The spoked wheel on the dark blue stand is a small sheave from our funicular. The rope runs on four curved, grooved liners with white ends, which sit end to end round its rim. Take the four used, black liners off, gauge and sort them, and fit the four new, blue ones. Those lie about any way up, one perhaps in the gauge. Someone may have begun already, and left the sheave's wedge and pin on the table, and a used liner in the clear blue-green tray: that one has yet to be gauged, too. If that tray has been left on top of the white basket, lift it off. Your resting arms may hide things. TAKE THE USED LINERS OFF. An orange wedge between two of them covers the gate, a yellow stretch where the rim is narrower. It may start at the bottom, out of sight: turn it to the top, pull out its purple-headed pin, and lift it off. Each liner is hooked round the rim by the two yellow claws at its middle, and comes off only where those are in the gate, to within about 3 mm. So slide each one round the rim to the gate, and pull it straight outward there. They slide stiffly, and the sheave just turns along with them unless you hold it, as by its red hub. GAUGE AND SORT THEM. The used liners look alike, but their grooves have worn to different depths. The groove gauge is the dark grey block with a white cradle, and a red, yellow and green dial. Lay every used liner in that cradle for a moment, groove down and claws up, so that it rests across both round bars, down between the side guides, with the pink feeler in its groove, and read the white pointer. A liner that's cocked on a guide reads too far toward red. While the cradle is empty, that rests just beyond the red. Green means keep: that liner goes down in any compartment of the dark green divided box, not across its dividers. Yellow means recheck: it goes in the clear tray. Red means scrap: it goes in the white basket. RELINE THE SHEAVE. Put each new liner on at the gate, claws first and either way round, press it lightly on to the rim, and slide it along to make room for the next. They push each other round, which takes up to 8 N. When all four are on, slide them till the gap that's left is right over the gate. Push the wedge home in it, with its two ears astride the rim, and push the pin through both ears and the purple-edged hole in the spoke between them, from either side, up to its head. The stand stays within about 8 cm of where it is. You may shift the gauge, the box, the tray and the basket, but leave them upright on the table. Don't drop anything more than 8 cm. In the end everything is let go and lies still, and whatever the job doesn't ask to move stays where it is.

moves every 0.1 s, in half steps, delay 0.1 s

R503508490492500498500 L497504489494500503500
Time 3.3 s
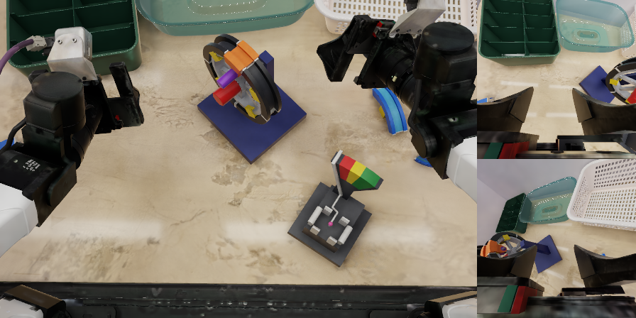C571 R542665359462536585589541523086 L449676346506550586599486501086

R507514483485500494500 L493510480485502505500
R515494470479500488500 L492480470479504509500
R520462461478500483500 L492444465479508509500
R527416453484498479500 L493386468483512509500
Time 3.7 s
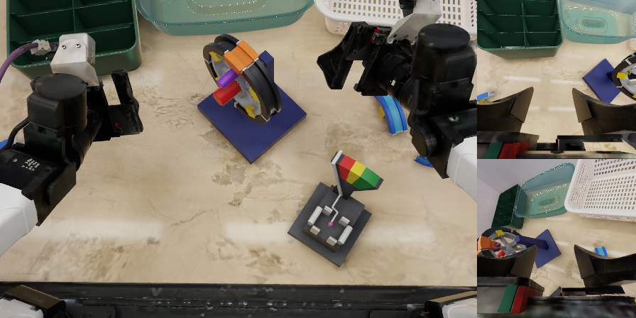C571 R543669356463545581590540519086 L448679343505558581599489501086

R536388447489498475500 L492356465488514509500
R542390432488498470500 L489354455485518510500
R546410420483498465500 L484370444480522514500
R553440413479500460500 L479404432475526515500
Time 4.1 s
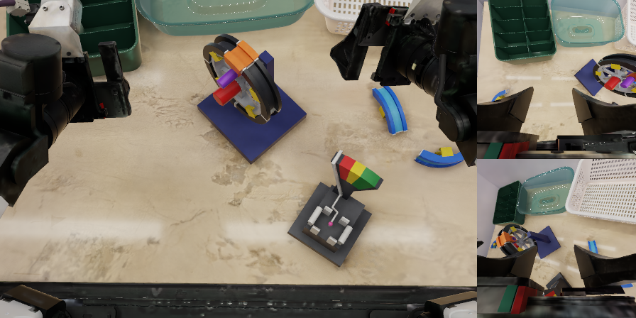C571 R545655351465550579592534519086 L449659341509560580599490496086

R557460406476500458500 L477430429471528518500
R550476422479500465500 L479466440474524517500
R549484424481500466500 L483486446475522515500
R546490429484500468500 L483494453480518514500
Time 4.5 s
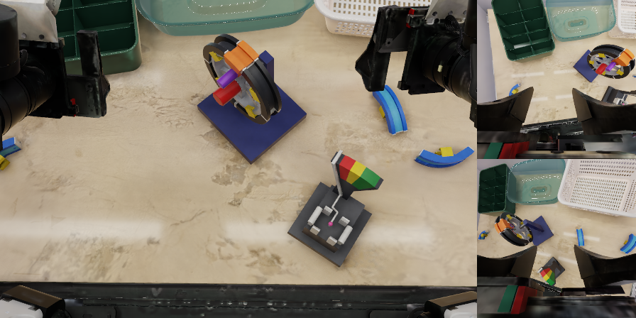C571 R552645341473562574596521517086 L447644334514566574599495486086

R542490432486500469500 L483486462485516510500
R535482439490498473500 L485478470492512507500
R524478458495498481500 L489480482497508505500
R520476465500498484500 L493482489500506504500
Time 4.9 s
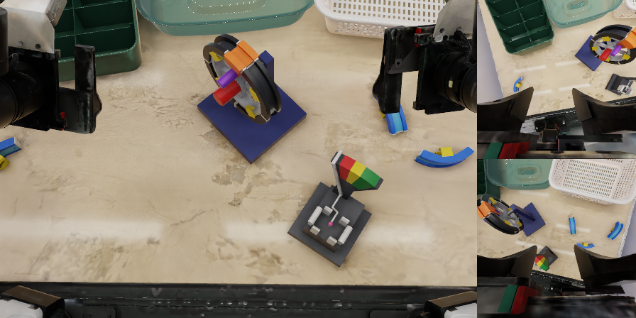C571 R557646332483572567598509516086 L445644328516574565598498479086

R515474470501498487500 L493482496
R514472471503496488500 L496476500
R512466475504496489500 L496474502
R511468476504498489500 L495474504505502499500
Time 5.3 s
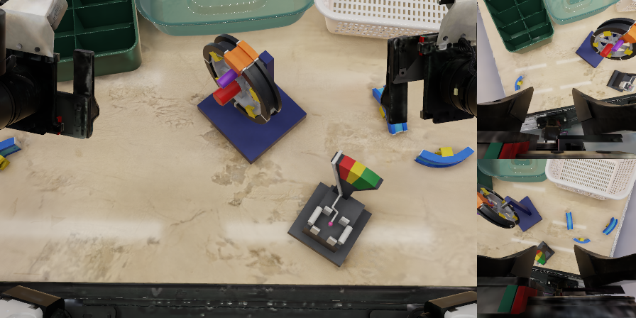C571 R559645328486575565599505516086 L444643327515575564597499477086

R510470478506498490500 L494476503505502499500
R507470481507498492500 L495478504
R506468485508498493500 L496478502506502501500
R503470490507498495500 L498480503
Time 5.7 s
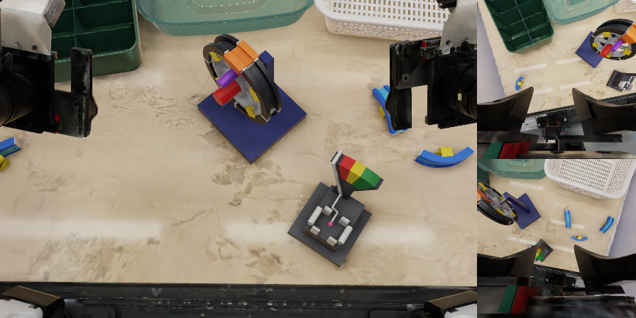C571 R560644326487576564599502517086 L444643327516575564597499477086

R503472495509498496500 L498480503
R503476495506498497500 L498478503
R503478495506498497500 L498482503
R503478495506498497500 L497488501
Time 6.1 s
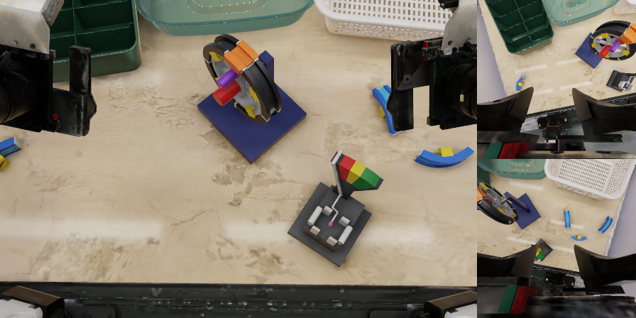C571 R560643326487575565598502517086 L444642327516575565597500476086

R503478495506498497500
R502480497506500497500
R502486497
R501494498
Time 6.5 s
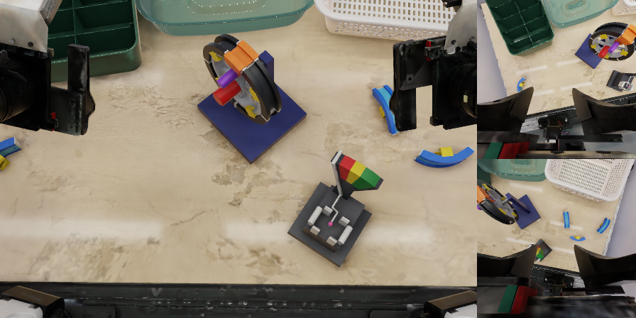C571 R560641325488574566598500518086 L444640327516574565597500475086

hold
hold
hold
hold
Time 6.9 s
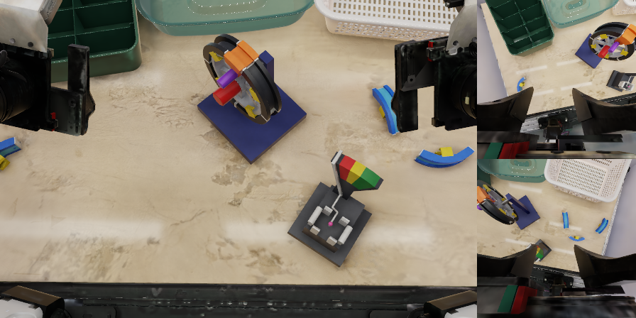C571 R561640325488573567598499518086 L444640327516574565597500475086

hold
L511494509505502496460
L523488513508506493460
L549478524515516490465
L575470534521526487492
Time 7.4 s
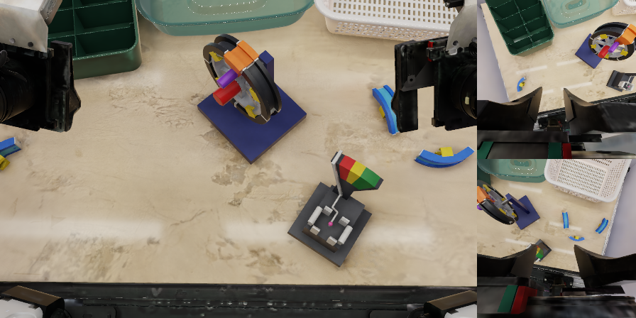C571 R561640325489573567598499518086 L444640327517574566597500475046

L585468537524528486495
L597470540526532487500
L602472540526532487500
L604474539526534487500
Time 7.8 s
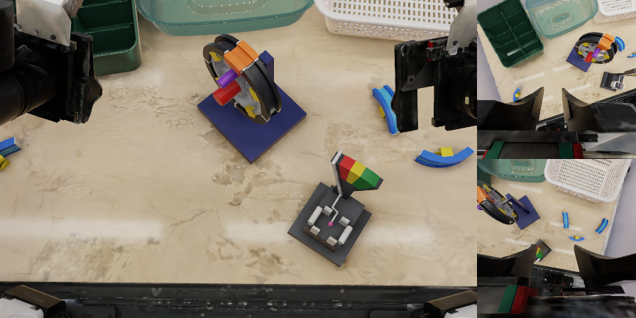C571 R561640325489574567598499518086 L454637331528567569593498464040

L609484540527534486500
L609494540527534486500
L609504535527536486500
L608518533526536487500
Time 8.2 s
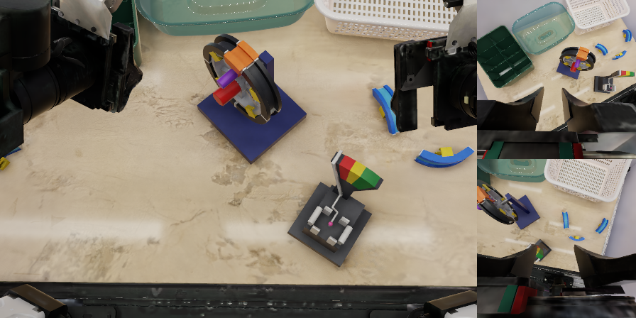C571 R560640325489574567598499518086 L468635335542558570586498450040

L609526531526538487500
L609530528526538487500
L582518522520528489500
L567522516515524490500
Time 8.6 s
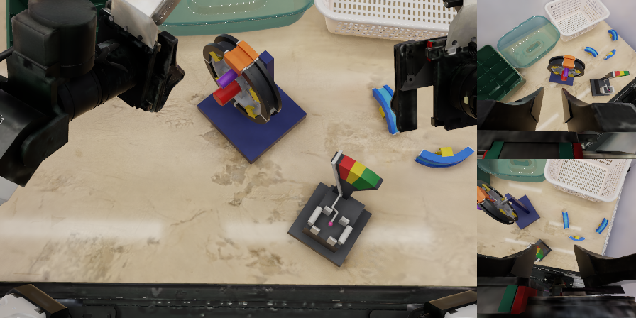C571 R560640325489574567598499518086 L479639338554551567578499438040

L555526509511520493500
L552536502507520495500
L549544499504520498500
L543540497504518498500
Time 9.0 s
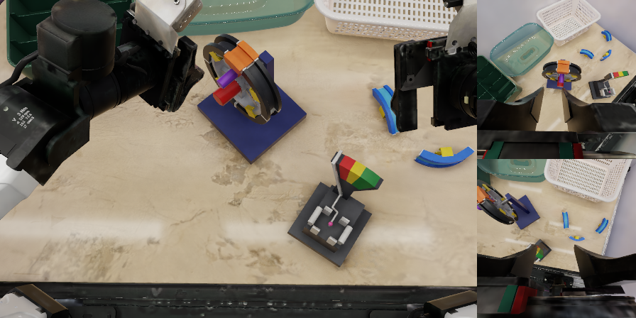C571 R560640325489574567598499518086 L486643340561547564572500431040

L539532497504514498500
L533524496504512498500
L529524494503510499500
L525528493500510500500
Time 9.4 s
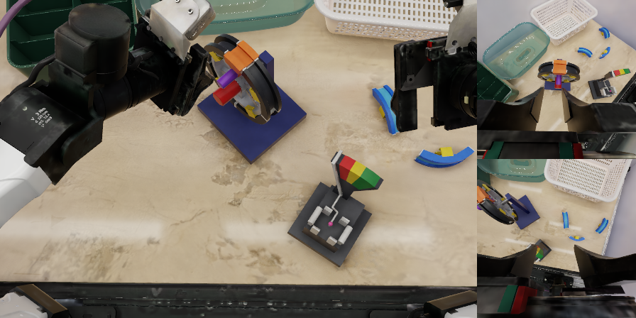C571 R560640325489574567598499518086 L489647340563546562570501428040

L523532492497510501500
L521536491497508501500
L521534491497508501500
L519528490498508499500
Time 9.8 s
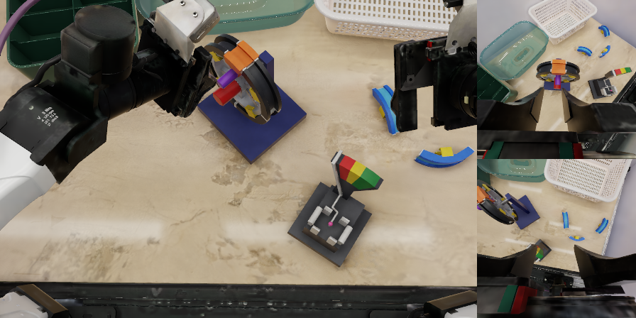C571 R560640325489574567598499518086 L490649340564547561569501427040

L518520492500508500500
L518516492501506498500
L518516492501506498500
L518518492501506498500
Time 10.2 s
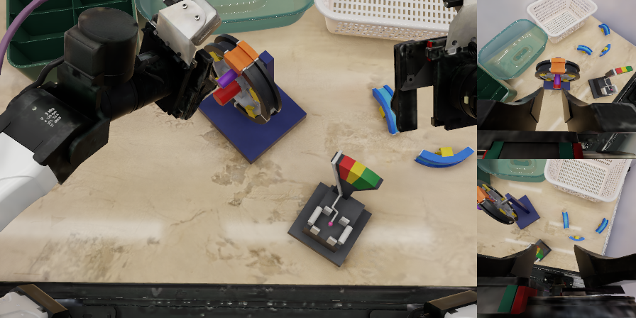C571 R560640325489574567598499518086 L490650340564548560568501427040

L515514495
L508506498
L504500500
hold
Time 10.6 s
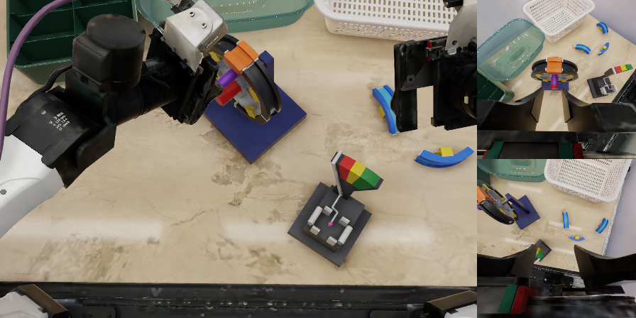C571 R560640325489574567598499518086 L492652339565547559567500425040

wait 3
L502498504
L505496507502498497500
L516506516
L525514521505498496500
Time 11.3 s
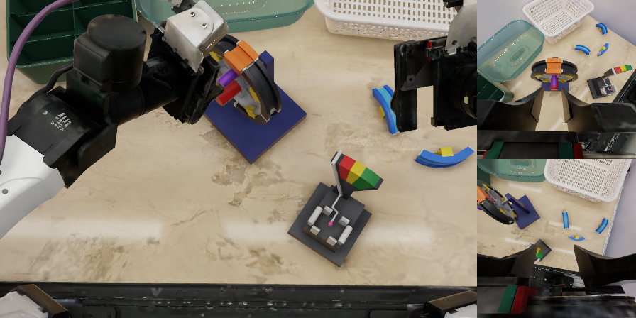C571 R560640325489574567598499518086 L493652339566547559566500425040

L521518519
L515524518
L509518517501496498500
L507514516
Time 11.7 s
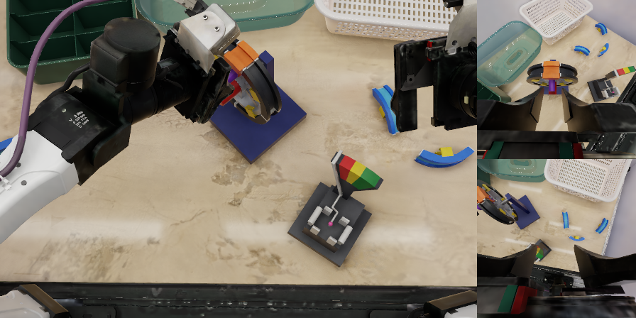C571 R560640325489574567598499518086 L496655341567546558565501424040

L505516515498496499500
L505516512
L505516512
L504516509497496501500
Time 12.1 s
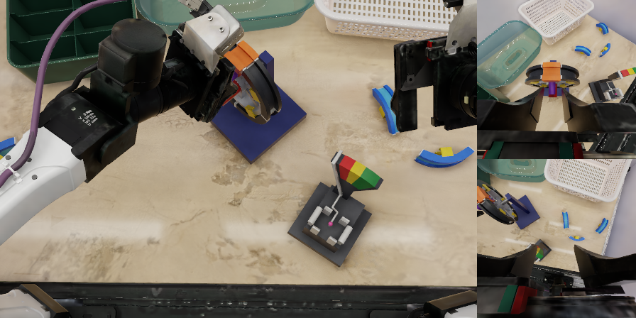C571 R560640325489574567598499518086 L497658343567546558565501424040

L503516506
L501512505
L500508504
L497506505
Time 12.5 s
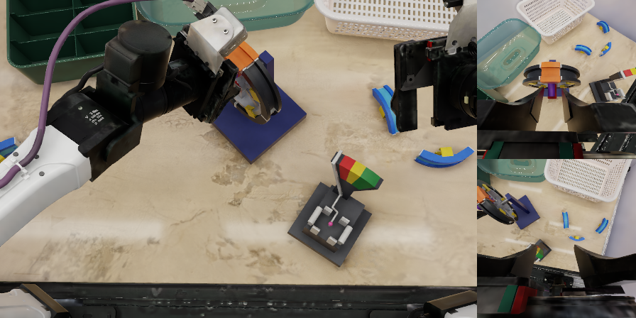C571 R560640325489574567598499518086 L498660343567546558565501424040

L497504505
L497504505
L497504505
L497502505
L498502503
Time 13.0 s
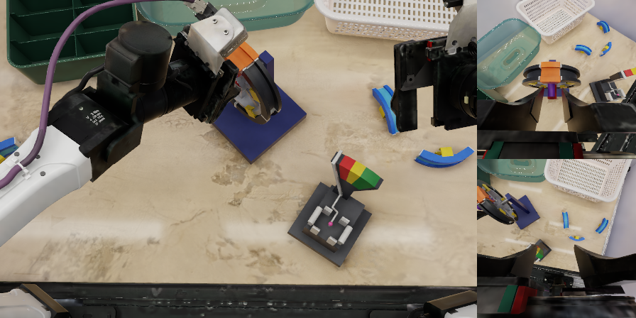C571 R560640325489574567598499518086 L498660343567546558565501424040

hold
hold
hold
hold
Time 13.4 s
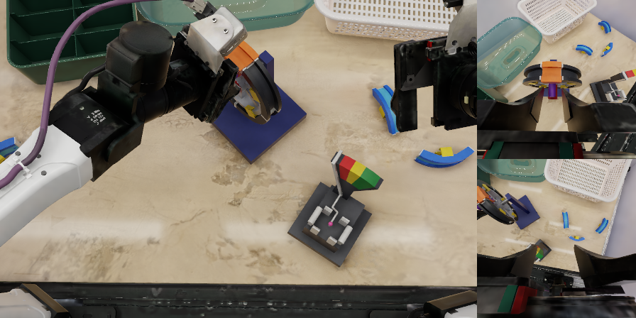C571 R560640325489574567598499518086 L498661343567547558566500425040

L500498500499500502460
L500498500499500502460
L500498500499500502474
L500498500499500502486
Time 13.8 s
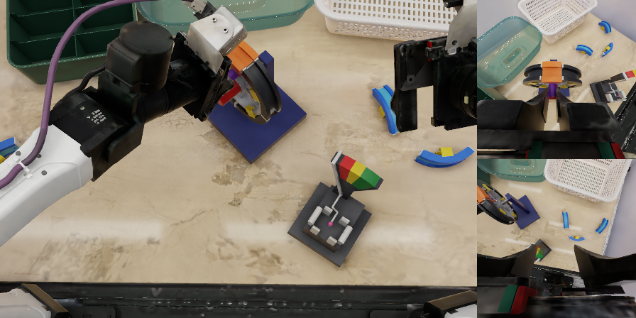C571 R560640325489574567598499518086 L498661343566547559566500425014

L500498500499500502486
L500498500499500502486
hold
hold
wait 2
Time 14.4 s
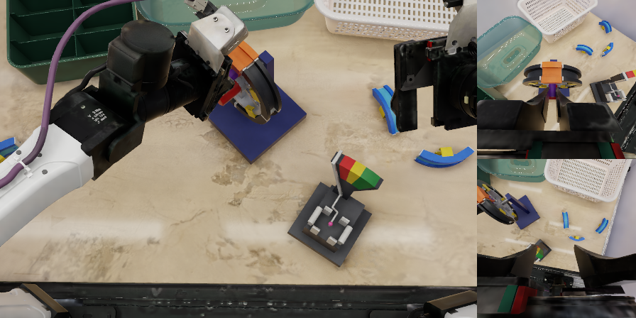C571 R560640325489574567598499518086 L498661343566547558566500425014

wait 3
L497500501
L494500499
L488500493
L484500488
L476500482
L468502475
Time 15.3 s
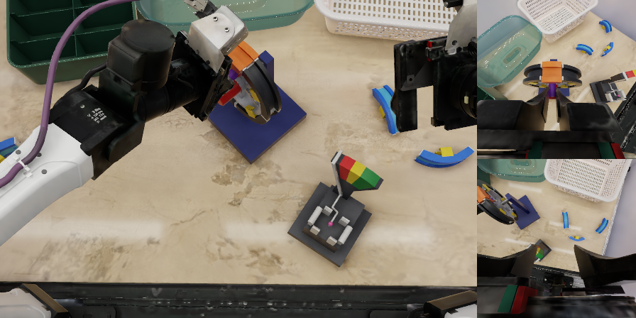C571 R560640325489574567598499518086 L498661343566548558566500425014

L462504466
L460504465500502500490
L460504465
L464502470
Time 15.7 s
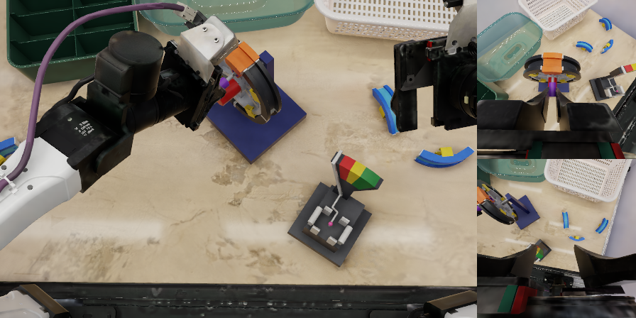C571 R560640325489574567598499518086 L494660339565548559567500426014

L467506474
L472508477
L474512481
L476512482
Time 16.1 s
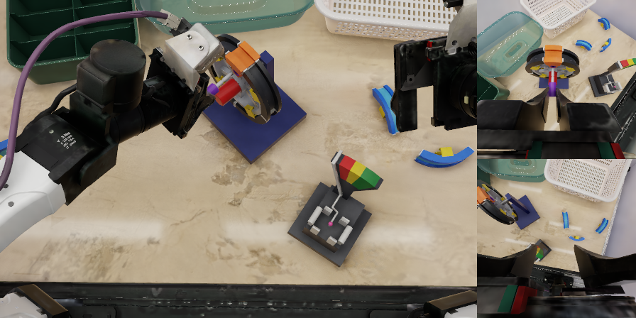C571 R560640325489574567598499518086 L491659337566547559567500426014

L476510482
L473510482
L478510485
L484510488
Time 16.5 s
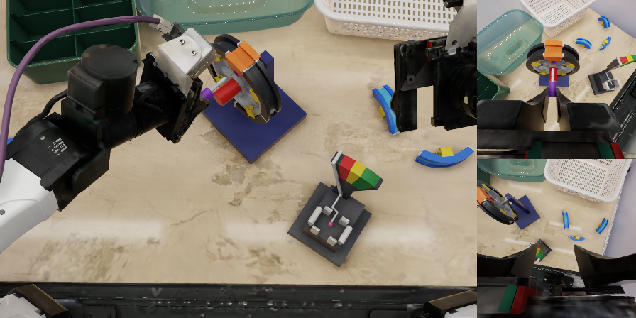C571 R560640325489574567598499518086 L489659335566547559567500426014

L487512490
L489514491
L489514491
L489514491
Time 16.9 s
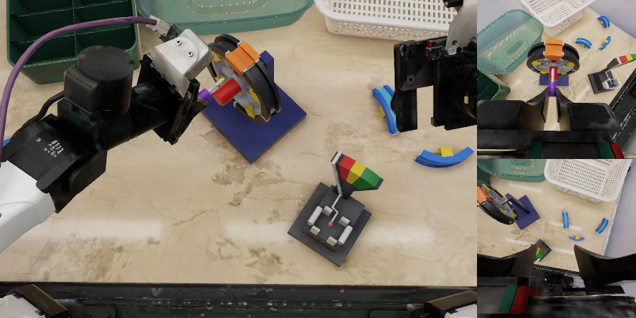C571 R560640325489574567598499518086 L488659334566547559567499426014

L491510495
L497502498
hold
hold
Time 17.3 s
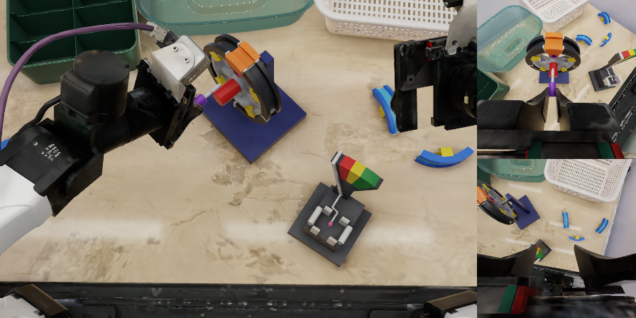C571 R560640325489574567598499518086 L487661333566548558566500425014

hold
L501496503
L501496503
L501496503
L501496503
L501496503
hold
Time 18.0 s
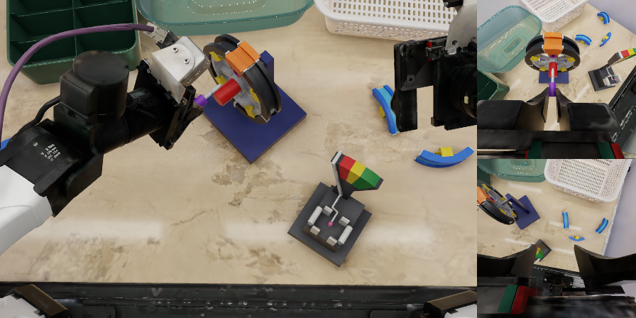C571 R560640325489574567598499518086 L487661333566548557566500424014

hold
hold
hold
hold
R491494511505498503476 L499500490499504502490
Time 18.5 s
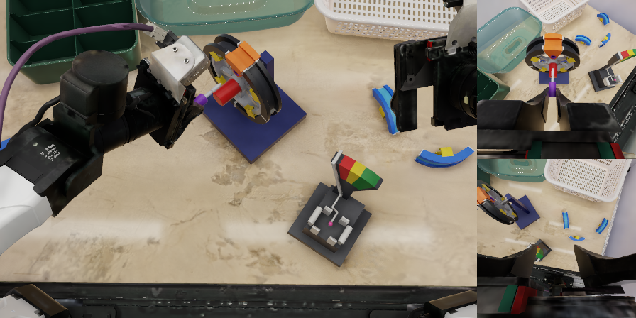C571 R560640325489574567598499518086 L487661334566548558566500424014

R482490520510496503476 L500498479495510504490
R455488534515490506482 L496484475499520502490
R434488543518484506500 L494474471502530501490
R427492546517482507500 L494464474505532499490
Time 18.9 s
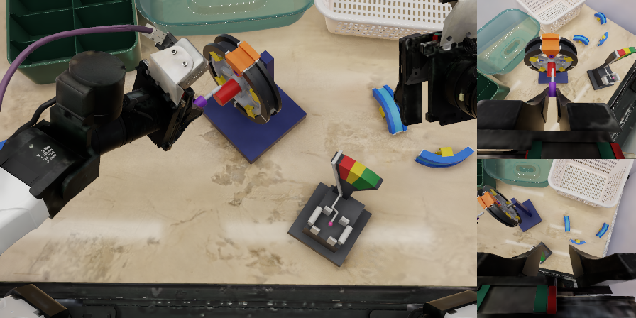C571 R557638328485570570598500522062 L486660332569547555563500422014

R423498545515482506500 L489482475508532498490
R421500544515480506500 L486506476510532499490
R413500542515478506500 L478532478510530499490
R437500533511484504500 L486540480504524500490
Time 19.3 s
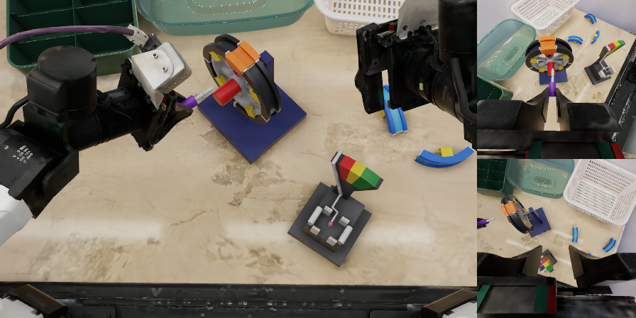C571 R544638333475565572594500533062 L483657330575543550554503416014

R437498533511482504500 L490554481504524500490
R433498535513480505500 L494558483506524501490
R418498538515476506500 L486576480506524501490
R435498529511480504500 L491556483504520500490
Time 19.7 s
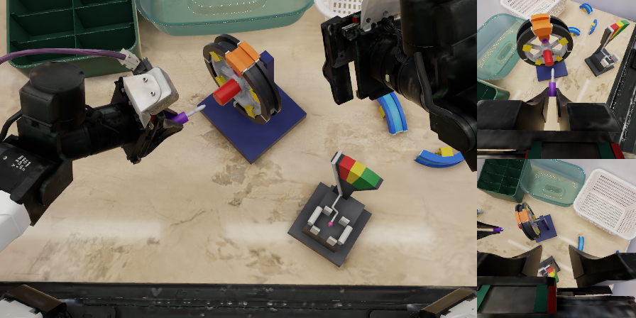C571 R534638338467561572591501541062 L479667328578544544547504412014

R438500527511482502500 L494554487505522499490
R441498526511482502500 L495556488508522498490
R430498529511480502500 L487580486506524501490
R444494525510484503500 L493568484502520501490
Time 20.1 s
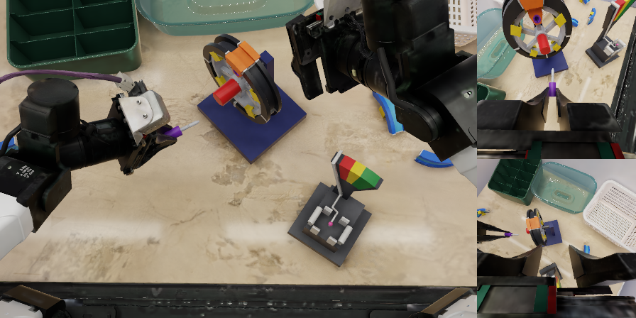C571 R524641341460559570587500550062 L476676327581543540541507409014

R460488521508488502500 L493564484499520502490
R475480515510492503500 L493560484500518500490
R479476513510492503500 L489570482496516500490
R478482510508492502500 L488574477492514502490
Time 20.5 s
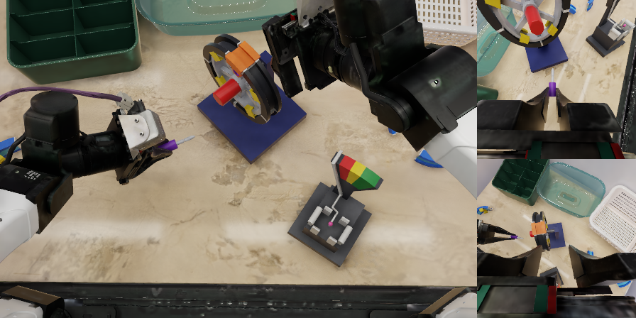C571 R519643344457559568584500554062 L473685326582544536536508407014

R482484508506494501500 L497550482496514500490
R489484507505496503500 L498536483496512500490
R492482507505496503500 L500532484494510499490
R494480506505498503500 L498536480489508498490
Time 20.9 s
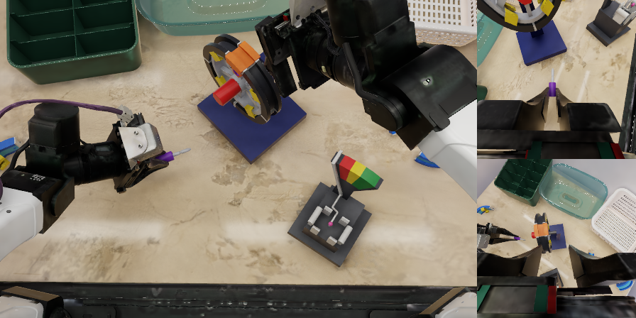C571 R517644344455558568583500556062 L471694324583546532533507406014

R496480507505498503500 L499536478487506499490
R496480507506498501500 L499532478487506499490
R497482505 L500528479488506497490
R498490503 L499528478488506497490
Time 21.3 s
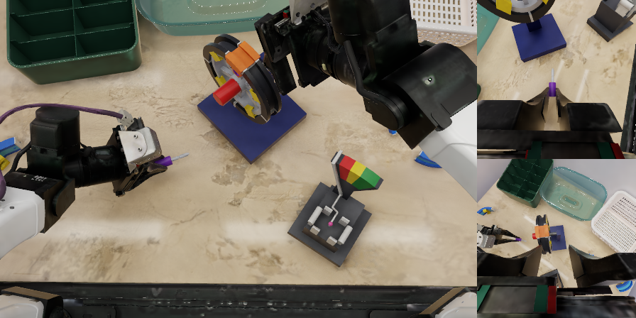C571 R516642344454557568583500556062 L470697323582547531533505406014

L500532477488506497490
L501526478488506497490
L504520481489506498490
L505514484492506498490
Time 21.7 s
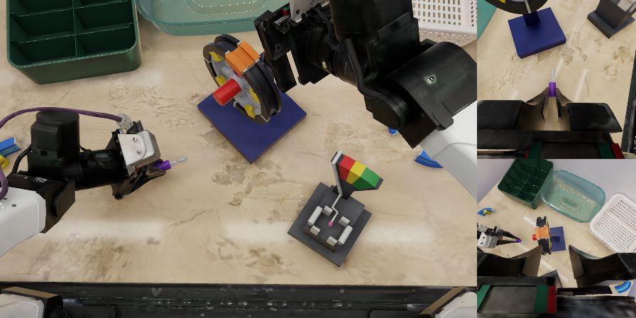C571 R516641345454556569582499557062 L469700322582548530533503406014

L505512484492506498490
L506512482492506498490
L506514482490506497490
L505512484489504498490
